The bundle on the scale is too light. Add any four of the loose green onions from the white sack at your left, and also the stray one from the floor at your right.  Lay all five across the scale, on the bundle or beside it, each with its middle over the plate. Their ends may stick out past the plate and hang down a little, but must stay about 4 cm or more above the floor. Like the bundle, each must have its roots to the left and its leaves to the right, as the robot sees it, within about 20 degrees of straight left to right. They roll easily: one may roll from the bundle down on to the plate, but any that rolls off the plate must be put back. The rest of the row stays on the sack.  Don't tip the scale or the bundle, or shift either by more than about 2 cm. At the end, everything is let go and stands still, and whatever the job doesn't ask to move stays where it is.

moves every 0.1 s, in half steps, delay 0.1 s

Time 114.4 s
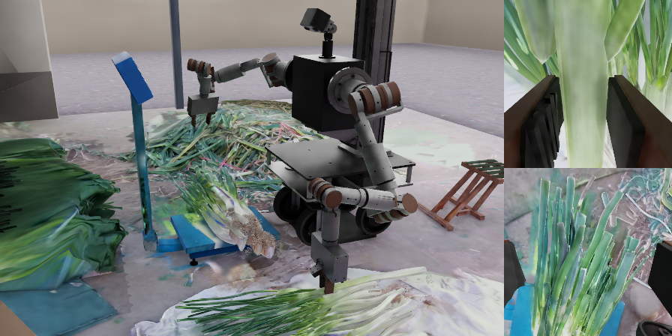C520 R429636787483595525582500557072e435599838 L546693531500600501474499597024e610643567

L400450570499556502490
L406456580500556500490e421494484
L412458589501556503490e417498495
L416462599501556503490
L423464606501556503490
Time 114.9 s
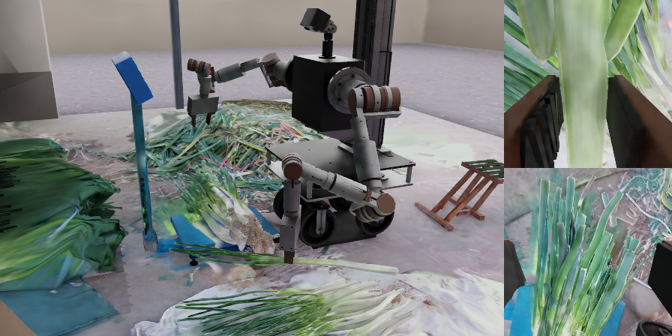C520 R429636787483595525582500557072e435599838 L521680553499600501527499596024e591640561

L431468611501554503490
L434468614500550504490
L439472618501544503490e414506532
L445476620501540503490e412508542
L451478627503532503490
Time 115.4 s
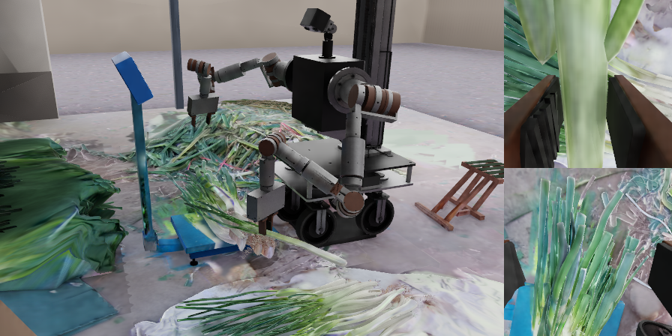C520 R429636787482595525582500557072e435599838 L504673583498600503567499574024e569639565

L462484627502524501490
L465486630499520502490
L467488631501518503490
L468486633502518501490e425492564
L469486629500516500490e426484562
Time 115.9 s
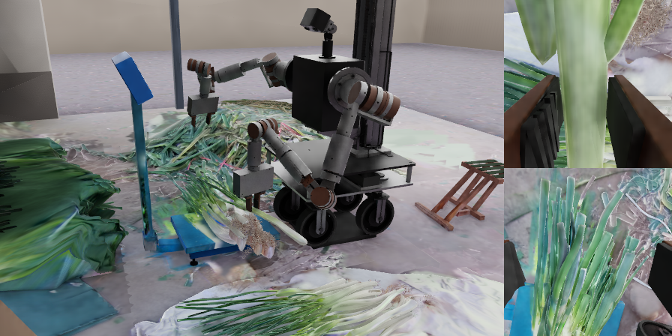C520 R429636787482595525582500557072e435599838 L494669618498600504581499559024e548641582

L470488627500516500490
L470490632502518501490
L468486633502518501490
L470486632502516501490
L471488630499516502490e447466585
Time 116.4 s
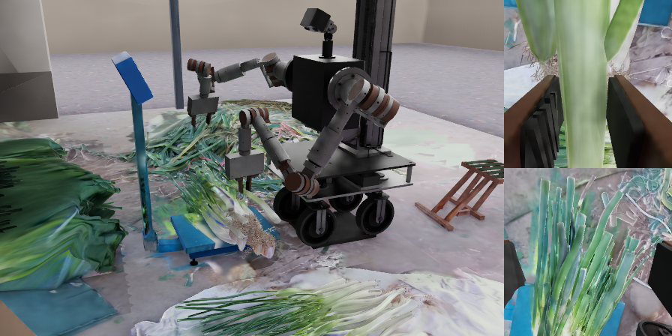C520 R429636787482595525582500557072e435599838 L486666652499600505589499545024e531637603

L471488630499516502490e448460588
L471494626502516501490
L470506627502516501490
L481556587500510500490
L493604542
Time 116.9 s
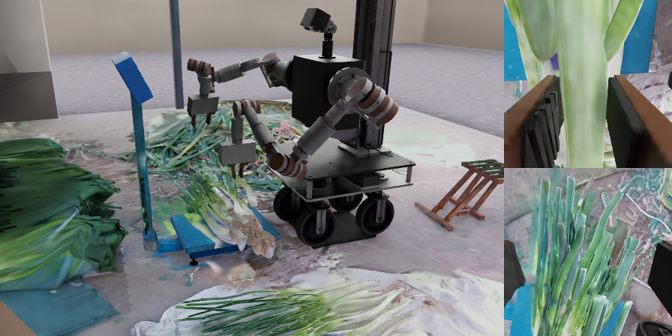C520 R429636787482595525582500557072e435599838 L478667686498600507595499532024e521629625

L501604513
L504580501e533536510
L503558497e528530510
L504542501
L502520501
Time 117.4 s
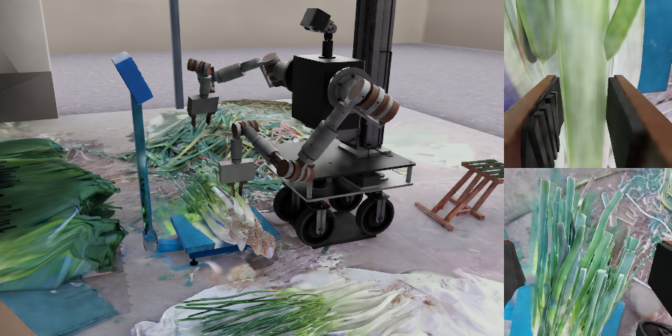C520 R429636787482595525582500557072e435599838 L478689689499600506595499532024e527636628

L503506499
hold
hold
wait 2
L500500500500502500515
L500500500500502500515
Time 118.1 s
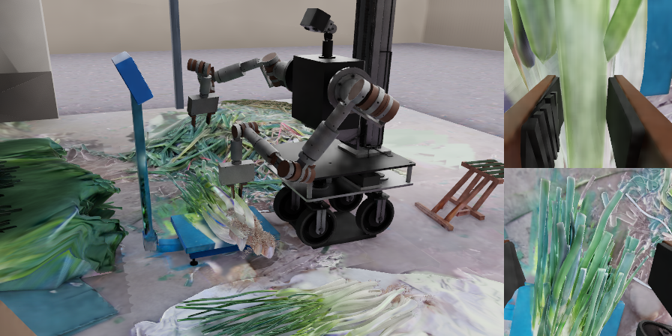C520 R429636787482595525582500557072e435599838 L478690689499600506595499532030e527637628

L500500500500500500508
hold
hold
hold
L500482500
L500464500
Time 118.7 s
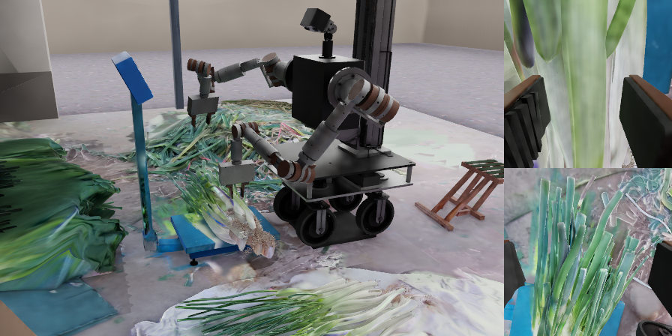C520 R429636787482595525582500557072e435599838 L478690689499600506595499531039e527636628

L499428491499498502500
L502400482500494500500
L508424437500480500513
L516460393500468500513
L524490372498462499500
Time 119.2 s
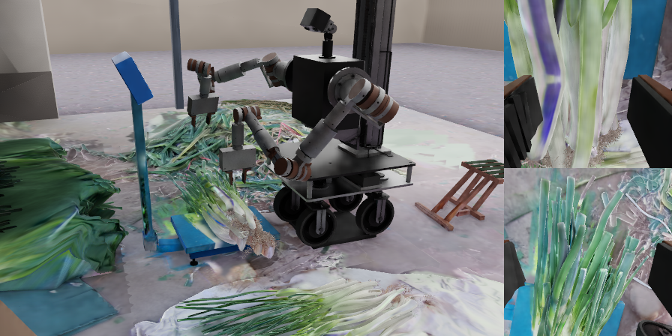C520 R429636787482595525582500557072e435599838 L479671680498600506591499541050e525634624

L524500377498462499500
L526504373499462497500
L524504370498460499500
L525506369498460499500
L525504369499460497500
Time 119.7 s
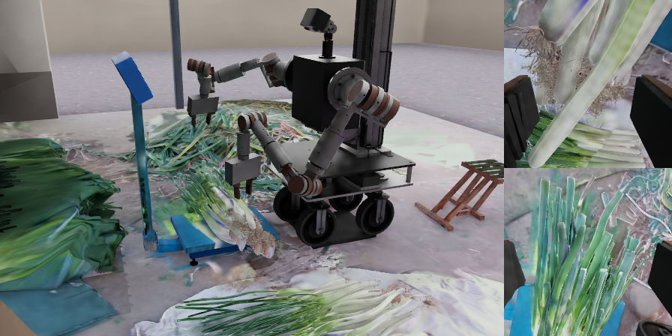C520 R429636787482595525582500557072e435599838 L486671645498600503570499571052e537642604

L528506367499460497500e551506414
L530506368498460499500e556500412
L538510369496462499500
L543516373498462499500
L548522377498462499500
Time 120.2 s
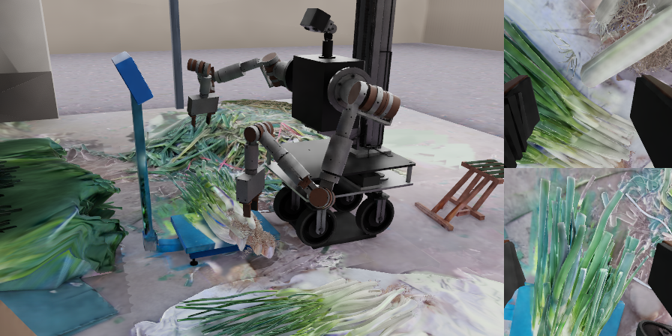C520 R429636787482595525582500557072e435599838 L494673610499600501539500592052e552645583

L556524378499460497500
L562530384501462498500e595500444
L565534388500464500500e601500452
L570534385498464499500
L571536388498464499500
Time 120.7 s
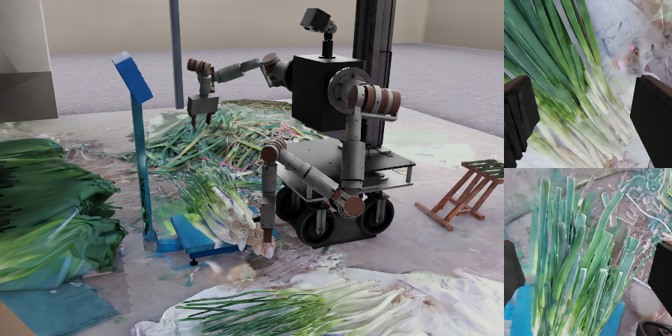C520 R429636787482595525582500557072e435599838 L509680579499600500505500600052e576646570

L574538393501464498500
L575538395501464498500
L581542402498468499500e577510516
L588548407500468500500e574514525
L592552419501470498500
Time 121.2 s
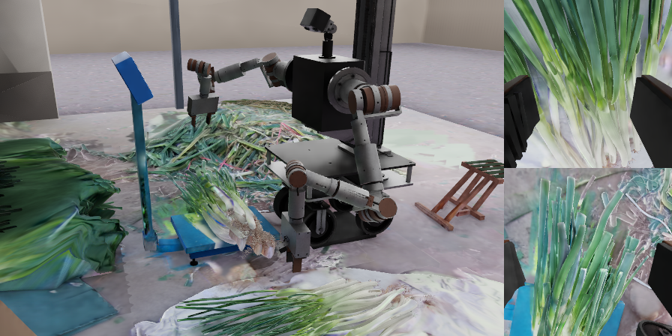C520 R429636787482595525582500557072e435599838 L529691551498600500473500596052e599647569

L595556427501474498500
L603562436500476500500
L606564443500478500500
L602562450501480498500e553506535
L596558454501480498500e539504532
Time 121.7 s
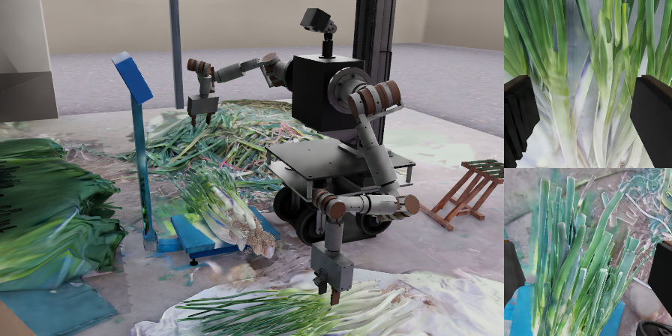C520 R429636787482595525582500557072e435599838 L554707533498600500452500588052e618647575

L568542467500486500500
L543526482501492498500
L518512492
L505502498
hold
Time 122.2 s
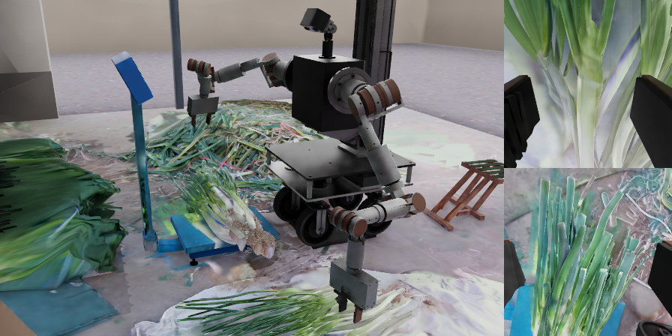C520 R429636787482595525582500557072e435599838 L567715526499600500444500583052e624648580

hold
L508510507
L517522513
L535548528500502500500
L549570540500504500500
L538580531
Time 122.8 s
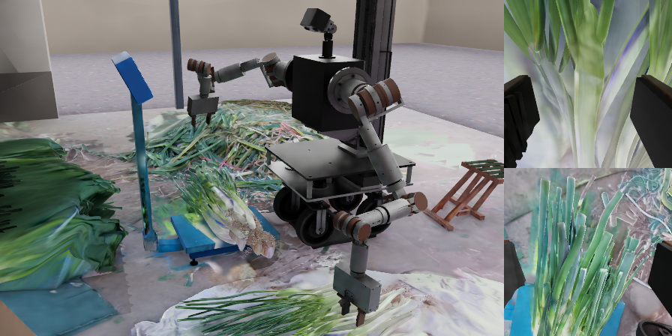C520 R429636787482595525582500557072e435599838 L572722530498600499445500584052e627649584

L514578514
L506558507
L501538503
L499518502500502500460
L500504500501502498460
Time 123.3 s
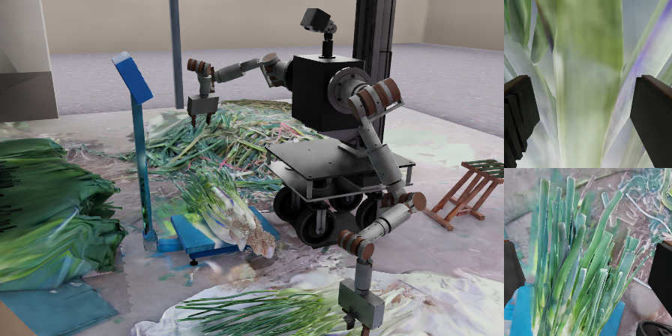C520 R429636787482595525582500557072e435599838 L576738533499600499446500584033e628651590

L500500500500500500468
L498500499500500500469
L500500500500500500469
L500500500500500500469
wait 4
L498482499
L498466499
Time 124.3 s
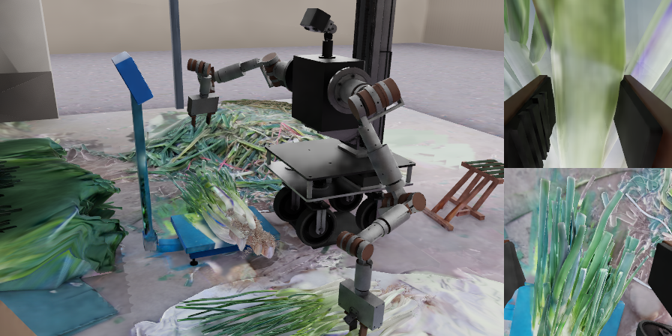C520 R429636787482595525582500557072e435599838 L576737533500600500446500584032e628651589

L495428496
L493394495
L486376493499502502490
L481374495500504500490
L451388499500518500490
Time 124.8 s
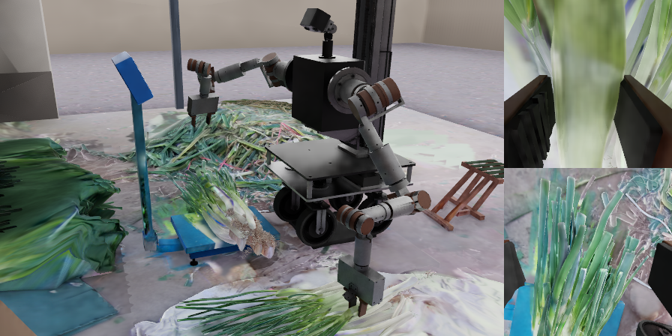C520 R429636787482595525582500557072e435599838 L574713533500600501446499584032e629648584

L418402504499530502490e445494448
L392424509497540501490e422496446
L376444514497544503490
L375450526499548502490
L377450533499552502490
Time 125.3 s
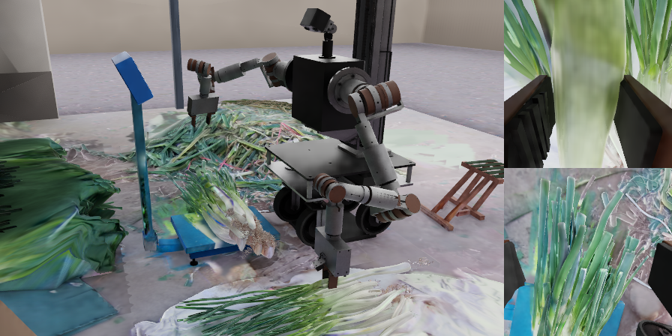C520 R429636787482595525582500557072e435599838 L549692536499600501477499597032e614645570

L388454550499554502490
L395454564499554502490e410488473
L407460583501556503490e412496489
L411460597501558503490
L423464606501556503490
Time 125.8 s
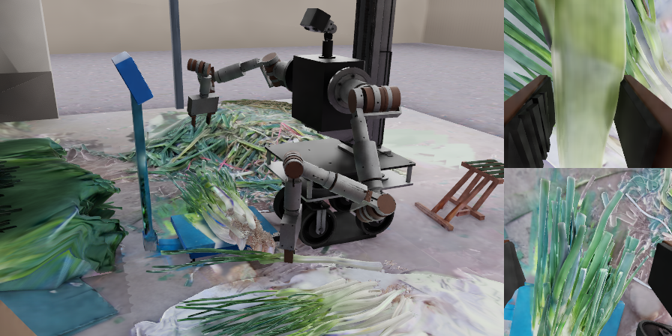C520 R429636787482595525582500557072e435599838 L521680554498600501528499596032e591640561

L430468608501554503490
L434470614501550503490
L440472616501542503490e411504533
L446474618501534503490e411508544
L445476625501530503490
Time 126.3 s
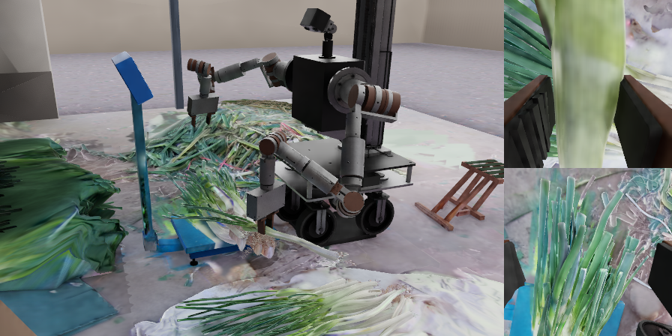C520 R429636787482595525582500557072e435599838 L504672584498600503568499574032e569639565

L454482626501524503490
L457484627501518503490
L458484630502516501490
L462484627502516501490e421488563
L460484632501516503490e423480563
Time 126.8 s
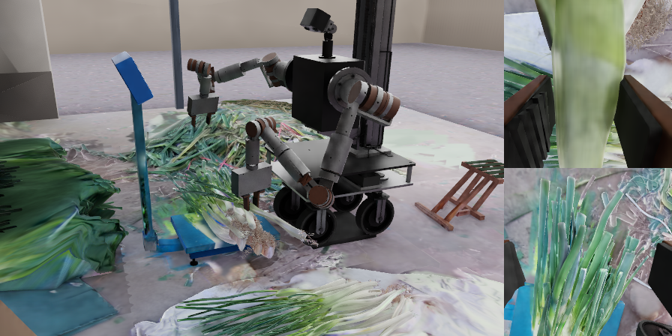C520 R429636787482595525582500557072e435599838 L492667618497600505581499559032e547640582

L462486625499516502490
L461482628502516501490
L460482630502514501490
L460484630501514503490
L462484627501514503490
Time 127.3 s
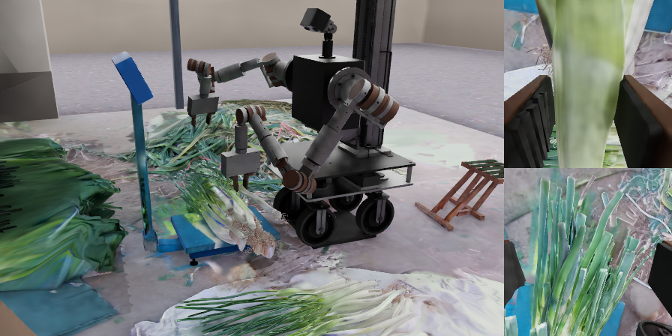C520 R429636787482595525582500557072e435599838 L482664652498600506588499548032e529635603

L460482630502516501490
L462484627500514500490e452448589
L468518610500512500490
L474554586500510500490
L488570543
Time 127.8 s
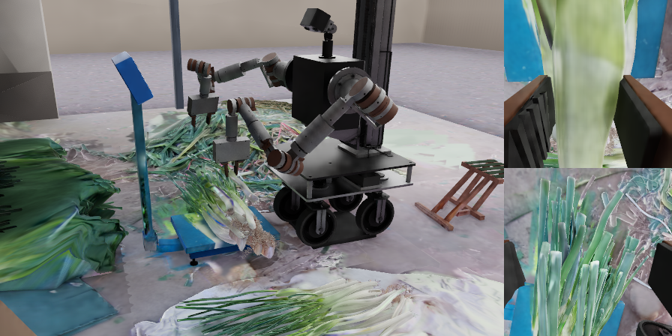C520 R429636787482595525582500557072e435599838 L472664684497600508593500536032e518626624

L500574513
L503558499
L503542499
L503522499
L503506499
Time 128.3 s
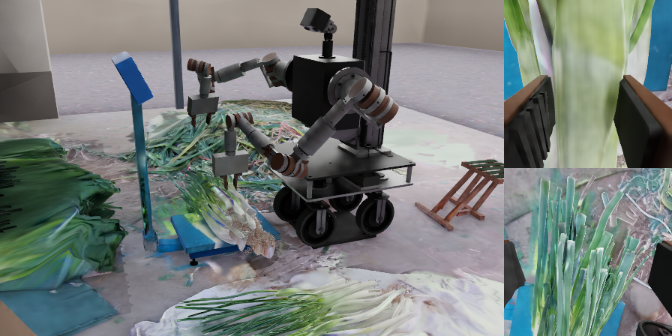C520 R429636787482595525582500557072e435599838 L471679688498600508594499535032e521630627

L500500500
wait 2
L500500500500500500515
L500500500500500500515
L500500500500500500509
hold
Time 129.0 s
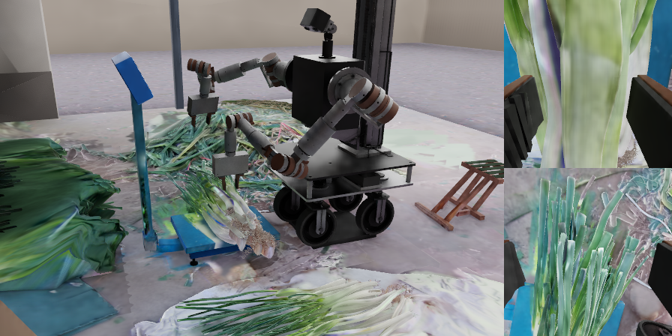C520 R429636787482595525582500557072e435599838 L471679688498600508594499535048e521630626

hold
hold
L500482500
L500462500
L503424492
L506392485
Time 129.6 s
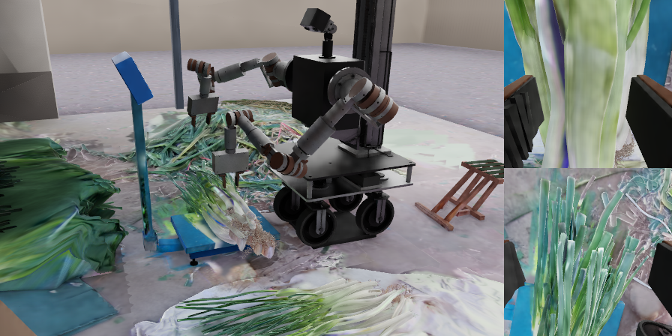C520 R429636787482595525582500557072e435599838 L472674687498600507594499535047e520628626

L517400449499496502526
L530414413497492501526
L536432398496490500508
L537448399496490499500
L527466427498494499500e497482428
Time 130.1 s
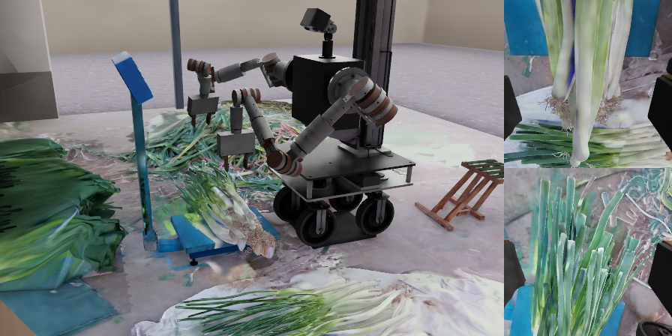C520 R429636787482595525582500557072e435599838 L479650668498600505592500540073e517624617

L515478454500496500500e493472433
L506488477
L500498494
hold
hold
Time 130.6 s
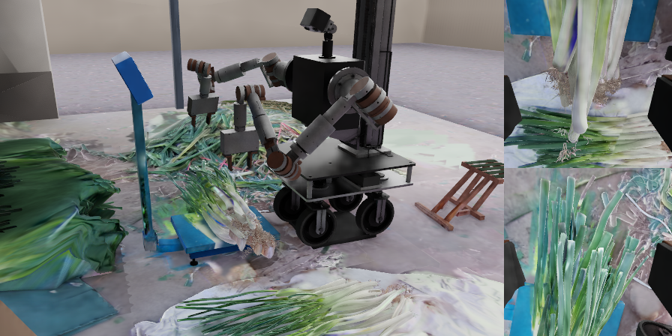C520 R429636787482595525582500557072e435599838 L482646660498600505590500543073e517622607

hold
hold
hold
hold
hold
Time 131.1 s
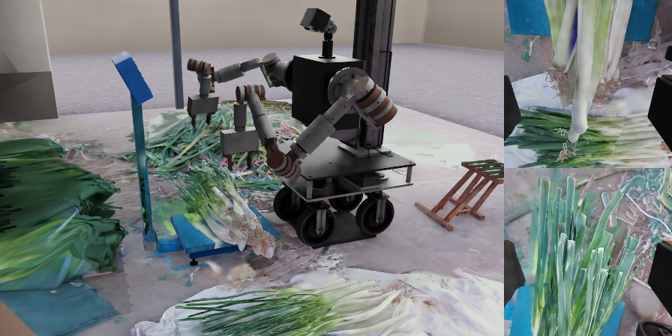C520 R429636787482595525582500557072e435599838 L482646660498600505590500543073e517622607

hold
hold
hold
hold
hold
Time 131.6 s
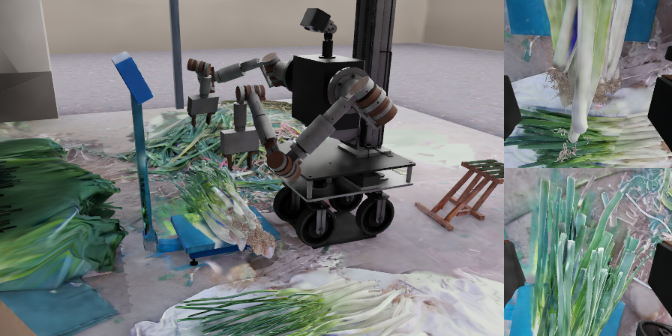C520 R429636787482595525582500557072e435599838 L482646660498600505590500543073e517622607

done
